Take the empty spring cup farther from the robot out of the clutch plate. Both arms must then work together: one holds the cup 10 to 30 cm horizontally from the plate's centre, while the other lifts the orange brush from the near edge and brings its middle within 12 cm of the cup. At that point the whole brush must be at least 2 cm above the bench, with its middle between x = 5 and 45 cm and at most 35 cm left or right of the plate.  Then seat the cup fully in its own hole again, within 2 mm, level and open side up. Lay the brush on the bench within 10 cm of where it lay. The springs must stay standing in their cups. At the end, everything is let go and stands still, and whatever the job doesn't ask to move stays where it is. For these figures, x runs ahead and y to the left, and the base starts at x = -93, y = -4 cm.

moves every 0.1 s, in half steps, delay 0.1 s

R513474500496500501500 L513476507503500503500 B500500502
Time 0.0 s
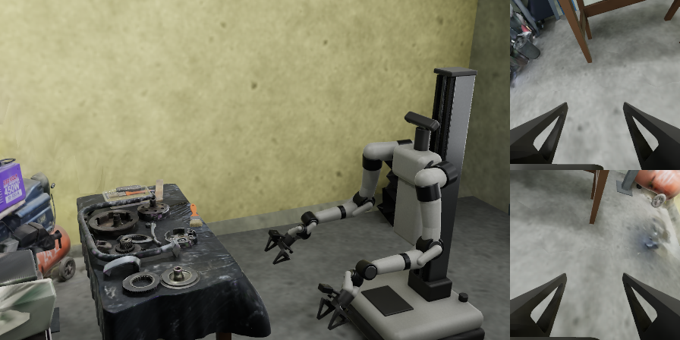C520 R520801779429569488463478590089e632743809 L564795647434566464470520593089e672743695

R525448502493502502500 L523452519504500506500
R537420503488502504500 L537428528507500509500
R548412509486502503500 L546420531509500510500
R552408508486502503500 L550416533509500510500
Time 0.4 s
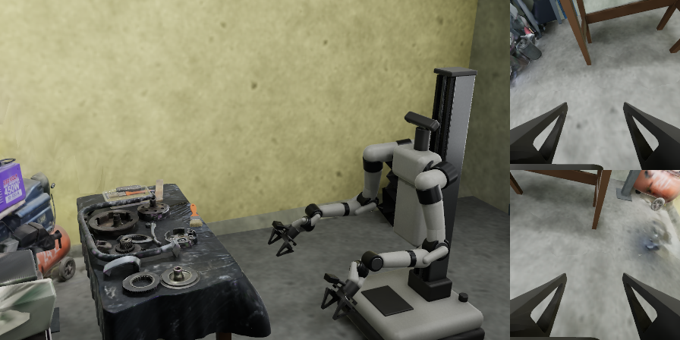C520 R525788778427566483464484592089e638745812 L569784651431564466468515594090e679745697

R554408504486502503500 L551416535509500510500e549516530
R552408504485502505500 L549416536511500510500e541514534
R552406504485502505500 L548416538512500513500
R549406505486502503500 L539412539512502513500
